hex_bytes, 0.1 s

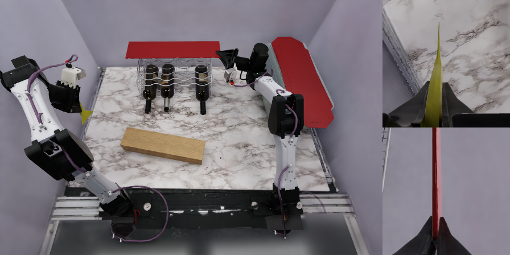R 122 614 727, -97 -2 24, 2 -100 -1, 3. L -435 623 435, 20 87 46, 92 0 -39, 7. Camera 852, 0 87 49, 100 0 0

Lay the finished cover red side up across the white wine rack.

7E37D380A80B8007F9FFF800800800800800800FFF
